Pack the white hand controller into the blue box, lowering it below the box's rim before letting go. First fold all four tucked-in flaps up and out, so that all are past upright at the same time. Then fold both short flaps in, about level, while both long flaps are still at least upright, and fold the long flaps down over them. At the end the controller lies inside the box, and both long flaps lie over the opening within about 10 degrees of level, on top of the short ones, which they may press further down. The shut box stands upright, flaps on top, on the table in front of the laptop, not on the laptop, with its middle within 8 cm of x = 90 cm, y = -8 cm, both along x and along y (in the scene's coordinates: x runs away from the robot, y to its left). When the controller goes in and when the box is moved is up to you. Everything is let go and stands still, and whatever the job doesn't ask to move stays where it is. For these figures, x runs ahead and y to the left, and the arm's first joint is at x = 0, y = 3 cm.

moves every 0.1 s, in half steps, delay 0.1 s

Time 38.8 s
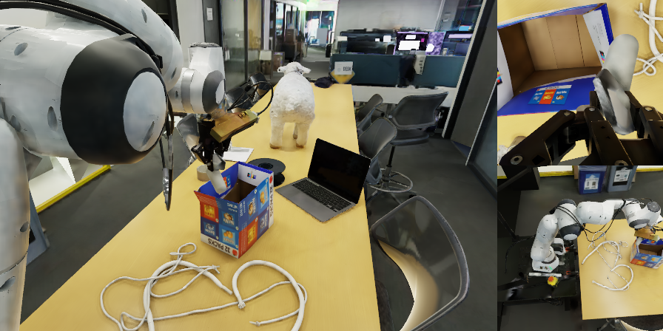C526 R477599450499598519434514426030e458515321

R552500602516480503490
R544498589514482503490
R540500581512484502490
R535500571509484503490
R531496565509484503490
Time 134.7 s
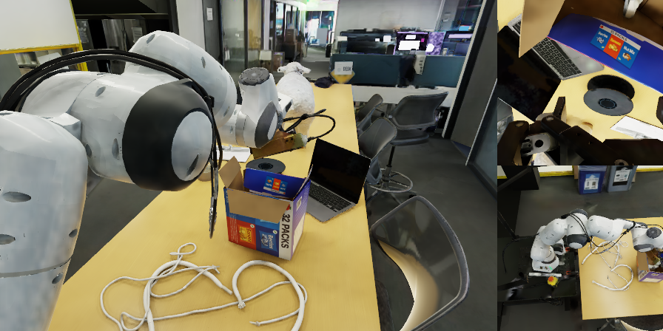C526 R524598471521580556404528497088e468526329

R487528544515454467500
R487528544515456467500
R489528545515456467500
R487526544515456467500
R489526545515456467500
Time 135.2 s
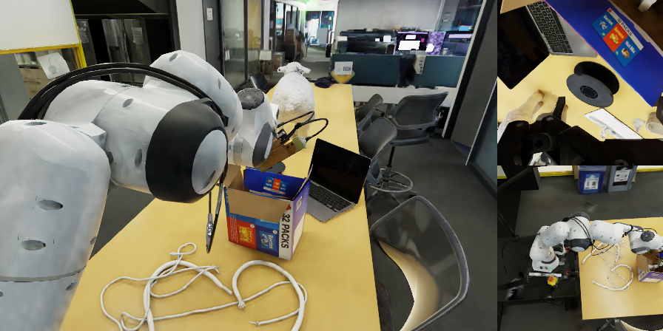C526 R520604477520573566415546474088e471529330

R489524545517456468500
R491524545517456468500
R493524546519456468500
R494522549519458468500
R497524552519458468500
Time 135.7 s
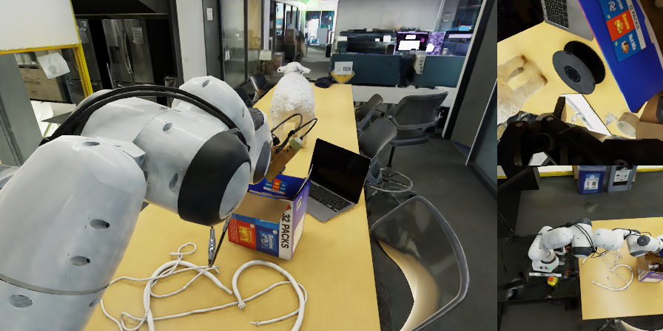C526 R514611482512566574438563454088e479537331

R498524554521460469500
R500532557521460469500
R502534556522464472500
R511528550520472477500
R514524545520480484500
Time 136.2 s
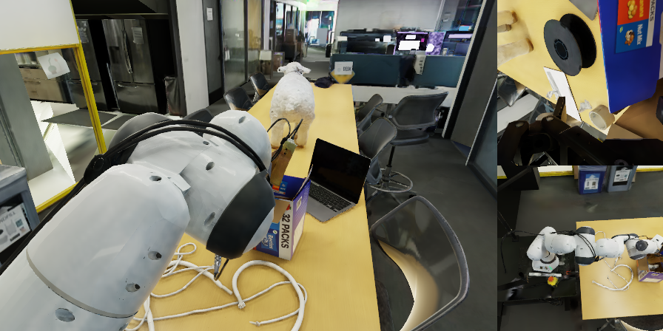C526 R508618487504561579462574445088e486546333

R518518540519486487500
R519512536516488489500
R521508532516490491500
R522506529515492492500
R523504525515494494500
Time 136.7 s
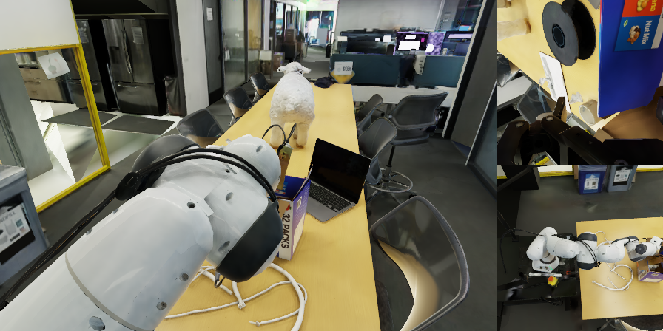C526 R506624490500558581474578444088e489555334

R524506523513496494500
R524506523513496494500
R525502521513498494500
R527498520512498496500
R528494518511500498500
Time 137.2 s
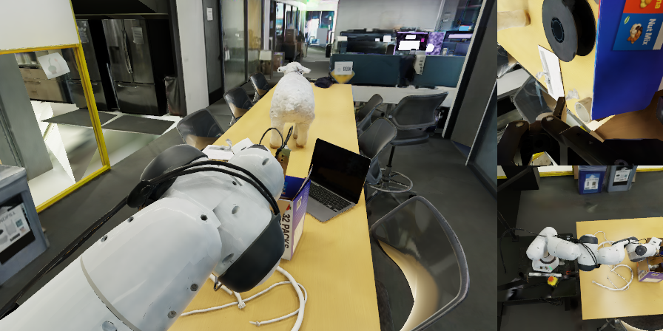C526 R505626492498557582479580444088e491559335

R528490516511502499500
R529490514511502499500
R529490514511502499500
R526492511509502499500
R518496508506502500500
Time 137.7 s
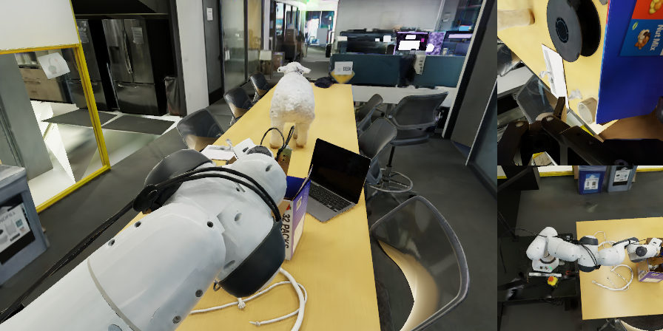C526 R507626493498555583480582446088e491562335

R509498505
R499498504
R495498503
R494498500
R496498499
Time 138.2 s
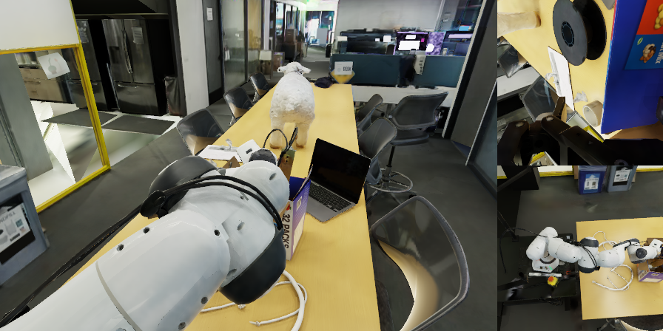C526 R509626494498553585479583448088e492565335

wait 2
R498514499
R498530499
R498546499
R500556500
R501560503
R504560506
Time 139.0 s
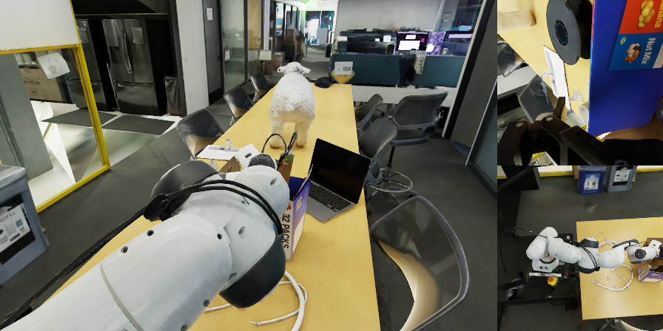C526 R508631494498553584479582447088e492567336

R507544511
R509528516
R513516519
R512508521
R509506516
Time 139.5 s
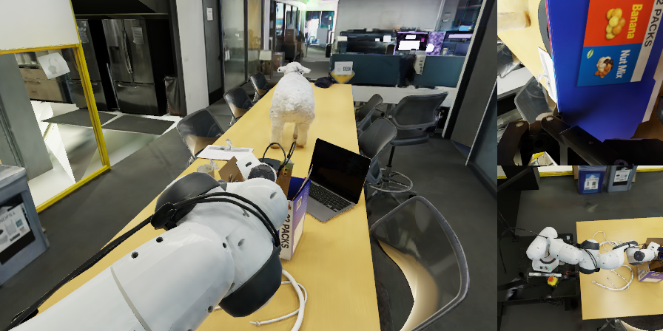C526 R508637495498553585479583448088e492572337

R506508513
R504508508
R503506505
R503506505
R501506504
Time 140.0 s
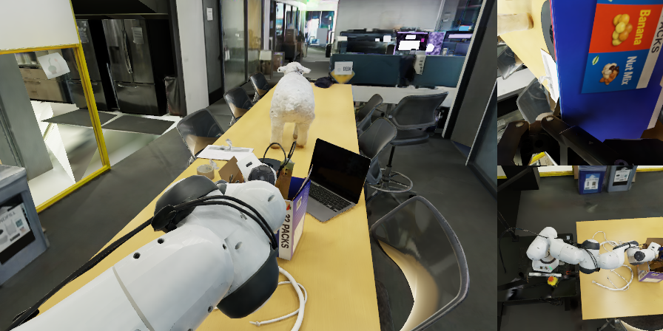C526 R509637496499552585479583449088e491574338

R501506504497498501474
R499506502497498501474
R499504502500500500476
R501502498500500500486
R499504497500500500488
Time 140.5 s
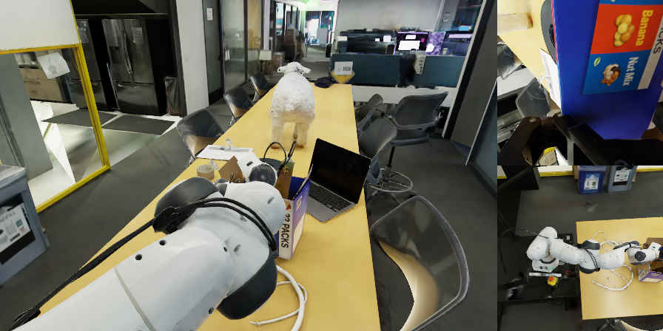C526 R509637497498553585479583448074e491575338

R499504497500500500488
R499504497500500500488
R499504497
R499504497
R499504497
R499504497
R499506496495500503490
R498506493490500505490
R496508488481500506490
R495510484473500510490
R493510478466500514490
R491510476463500515490
R490510473461500516490
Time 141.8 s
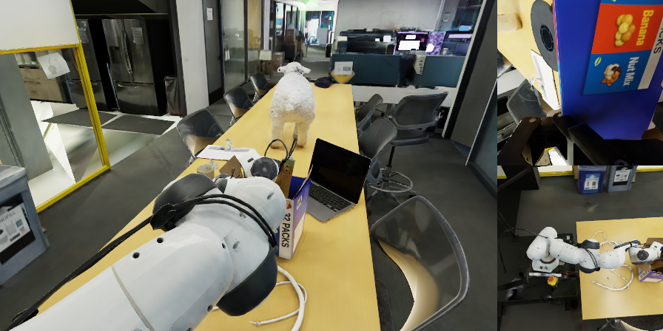C526 R509638496496559580478578442074e490573338

R489510471461502516490
R491508471461502516490
R491506471463502517490
R491506471463502515490
R490504473463504515490
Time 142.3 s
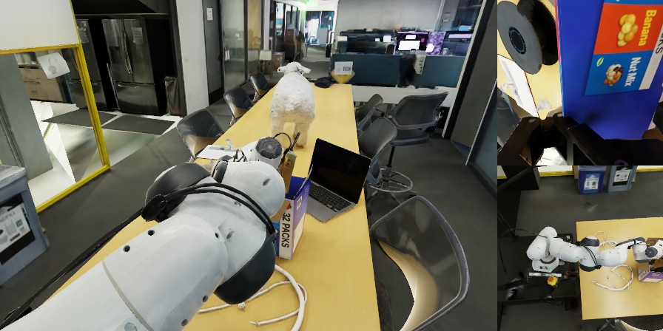C526 R508638493491573568473564428075e489569339

R490504473463504515490
R492502474463504517490
R493502478470504513490
R496504486480504510490
R498504493489506507490
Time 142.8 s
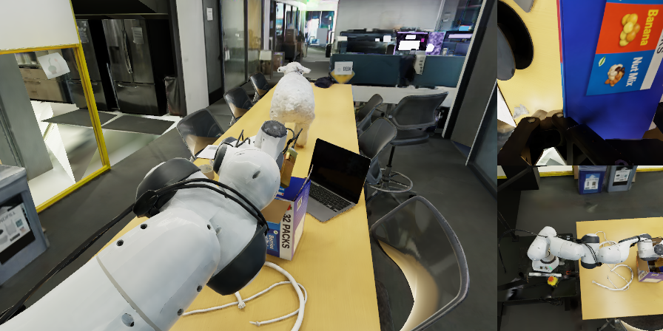C526 R507638490486583553470547417076e485568341

R497504497494504504490
R497504497494504504490
R497504495494504504490
R497504495494504504514
R497504495496504505513
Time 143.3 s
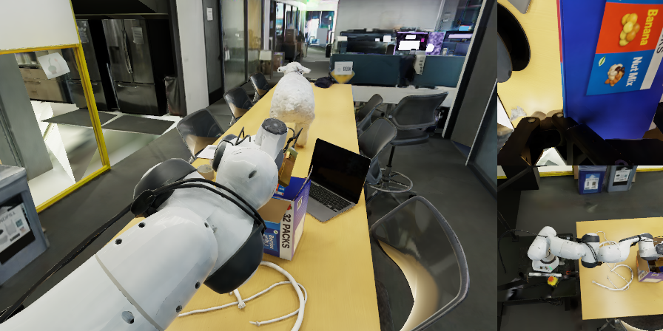C526 R507638490485584551469546416076e484569342

R497504495496504505513
R499494502499502502505
R501488504
R501490504
R501490504
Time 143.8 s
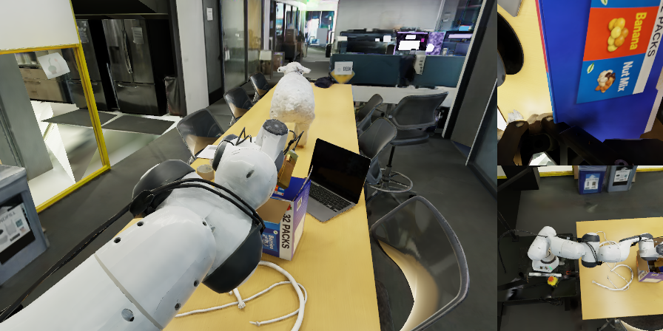C526 R506640488484586549467542416089e484569343

R501490504
R501490504
R499492504
R499494502
R503492499512500496500
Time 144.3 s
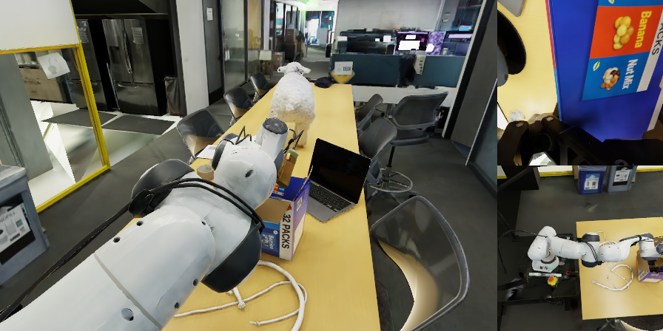C526 R506639489485585550467543416089e484569343

R506490496520500492500
R508486490529498489500
R509488480530498485500
R508484471533496484500
R505480468532494481500
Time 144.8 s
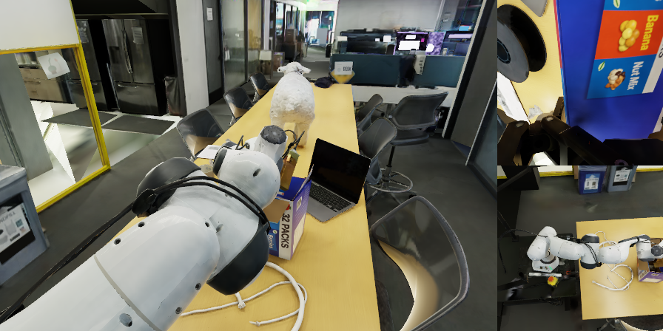C526 R509637492489578562466555424089e487567340

R501478466532492481500
R494476466532492481500
R489478471524492485500
R484482473516492491500
R481484477509492492500
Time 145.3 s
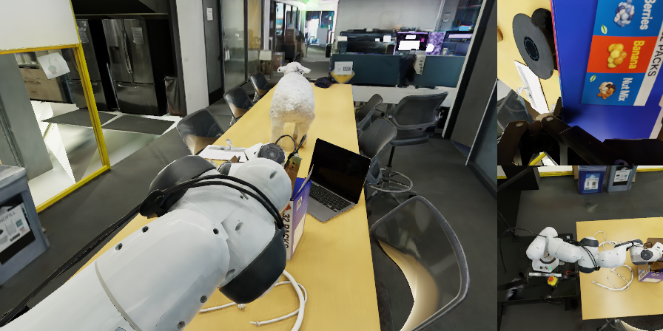C526 R512636489495566575471571435089e492564335

R481482481506492494500
R480482483504492495500
R482482485504494495500
R482490485503494497500
R481500487
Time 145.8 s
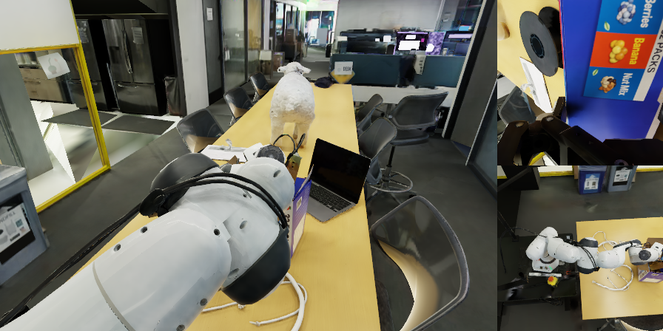C526 R512633488496565576474573437089e493562334

R482508490
R487510496
R492508499
R497504503
R501500504
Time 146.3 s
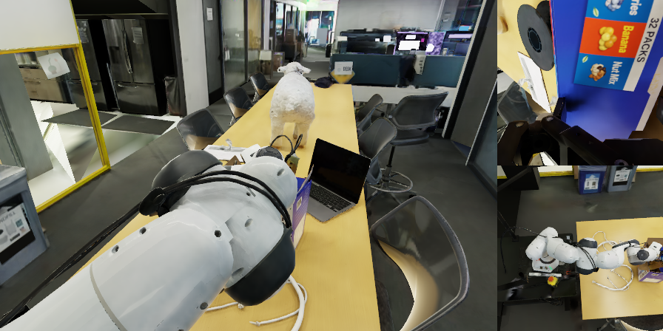C526 R510634486494565576475573436089e495561332

R503498505
R503500505
R503500505
R503500503
R503500503
R503500503
R503500503
R503500503
R503500503
R503500505
R501502503
hold
R499504504
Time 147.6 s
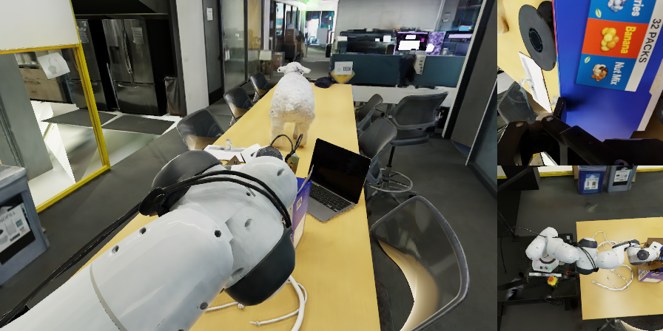C526 R510633487495564576475573437089e494561332

R499504504
R500506506
R502510511498502499500
R504514514
R505516516
R504518518497504501500
R507520517
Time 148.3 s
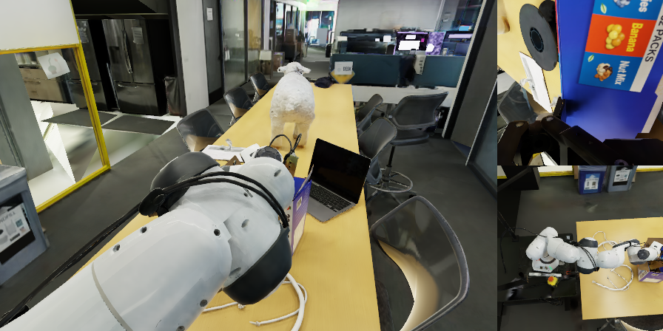C526 R509634488495564577475574437089e494562333

R508516513
R508514509
R507510504
R506508500
R504508499
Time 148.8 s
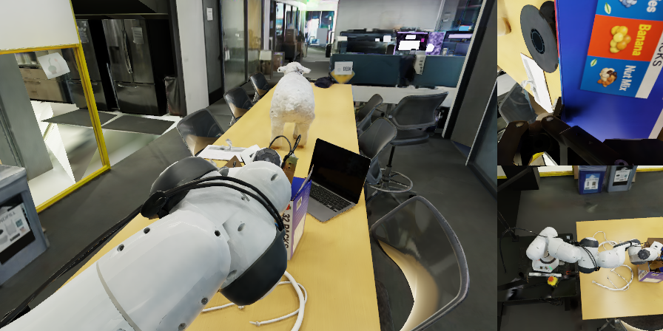C526 R510635491496563577475574438089e492565335

R504508499
R503506499497504501478
R502504501497504501478
R500502500499502502480
R497508497497502501488
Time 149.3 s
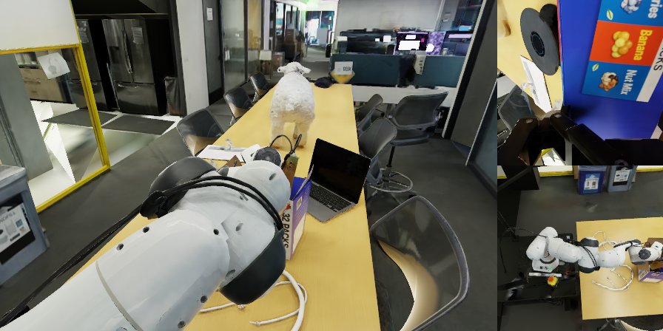C526 R511635491497564577475574437078e492565336

R496508494499500502488
R496508494499500502488
R496508494
R496508494
R496508494
R496506494
R494508492494500504490
R495508490489500507490
R492508485480500510490
R491506482471500511490
R491506478465500516490
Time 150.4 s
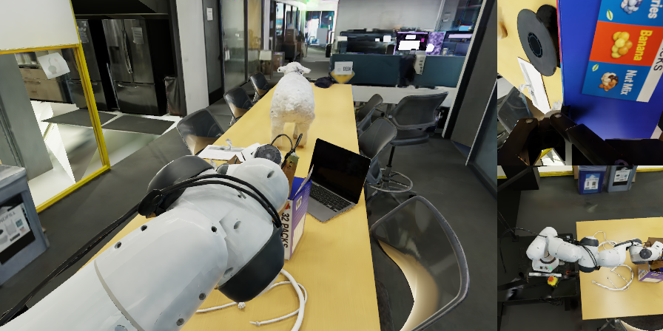C526 R511635491496567574473571435078e491564336

R489506477463500517490
R491504478463500517490
R491504478463500517490
R492502480463498517490
R492502480463498515490
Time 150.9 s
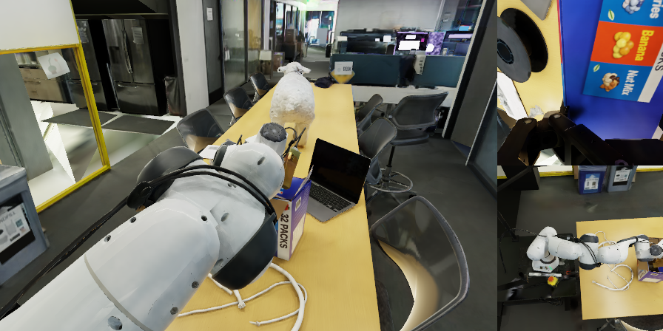C526 R509634488489581558466552422080e488561338

R496504488473498510490
R503506499485498506490
R507508504
R509508505
R508510503
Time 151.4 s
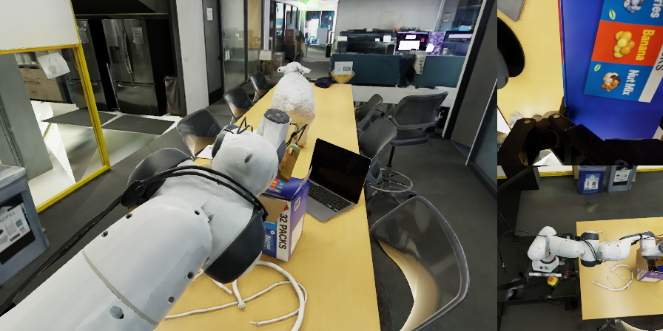C526 R508633485485587546464539415080e484563341

R506510502
R506510502502498501514
R506510500502498501508
R504510499502498501508
R506504502
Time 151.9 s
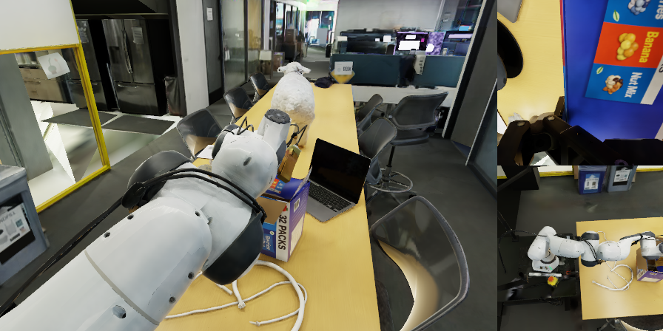C526 R507636485484588545464537415088e484565342

R509490505
R507484504
R505484504
R501488503
R499492502
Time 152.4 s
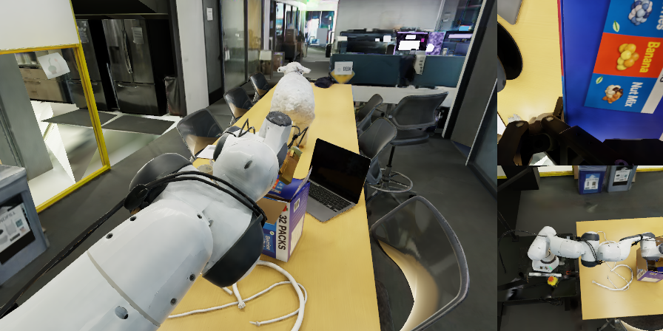C526 R508635486484587546464538415089e484565342

R500496500
R500496500
R499498504516500495500
R497498508530498491500
R495502503541496486500
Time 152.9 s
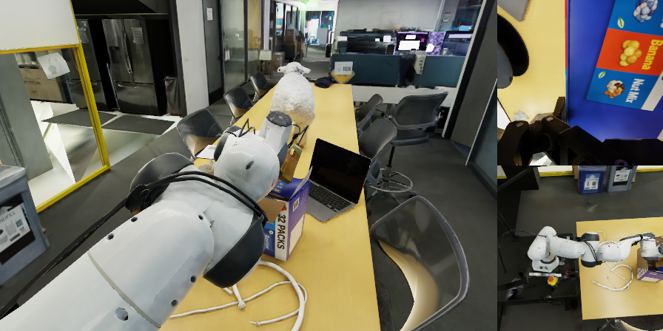C526 R509634488485585551464543417089e485565341

R493504489544494483500
R491500482544494481500
R487496481544494481500
R484498478528494486500
R482502479513494492500
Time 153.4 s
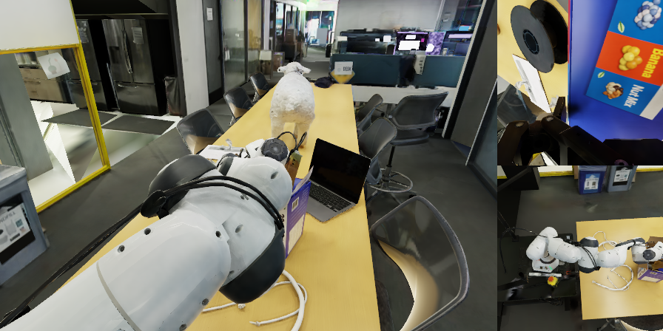C526 R511633491491566575470570435089e492564335

R485504482503496497500
R487502487
R491504489
R491504489
R493504489
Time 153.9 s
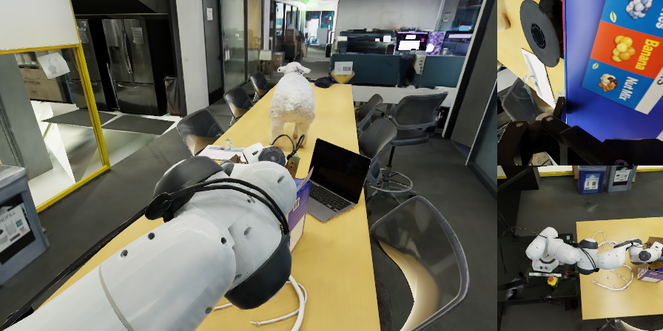C526 R509633490492563577473573438089e494564333

R494502492
R497498495
R499498497
hold
hold
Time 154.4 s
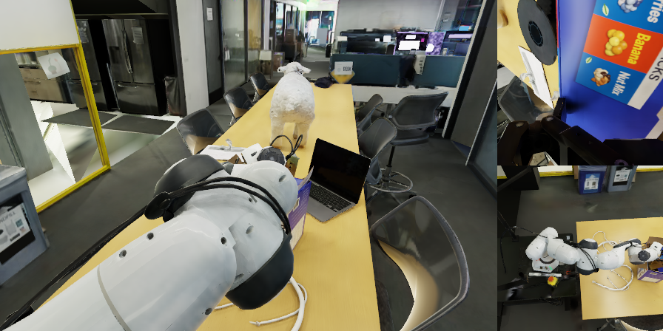C526 R508633488491563577474573437089e495563333

hold
hold
hold
hold
hold
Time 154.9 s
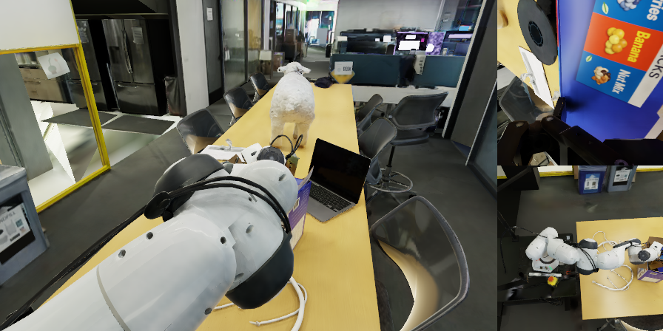C526 R508633488491563577473573437089e495562333

hold
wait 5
R502500507500508500500
R504502512500518500500
R504500512501516498500
R501498511501510498500
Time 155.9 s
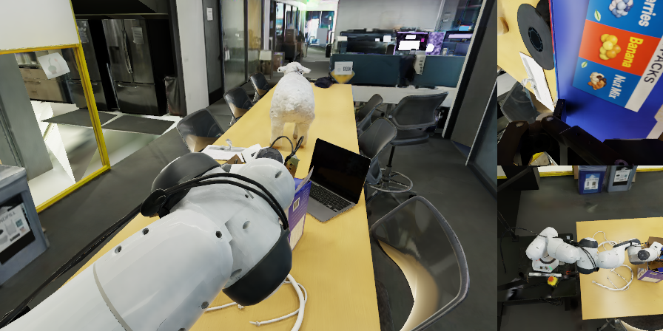C526 R509634488494564577471573438089e494562333

R501494509
R506490508
R509488510
R508486513
R506486513
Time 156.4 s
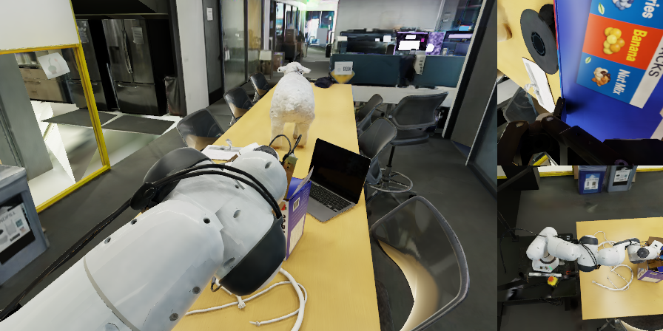C526 R509633489497564577470573439089e491560335

R504486514
R498472506507502498500
R492458497512502496500
R491444490518502491500
R489438484518502489500
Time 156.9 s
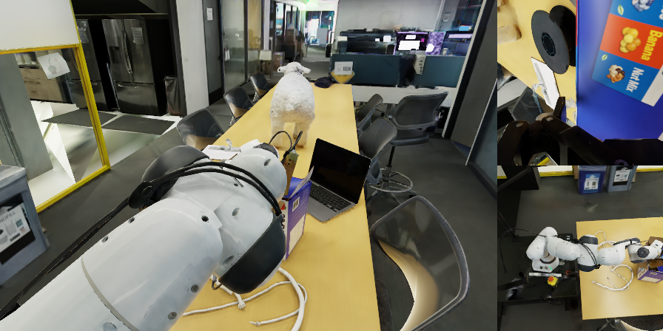C526 R510628490499560580470576442089e491559335

R491434482516502489500
R494432481514504490500
R498432487511504491500
R501432490510504491500
R505434497505504491500
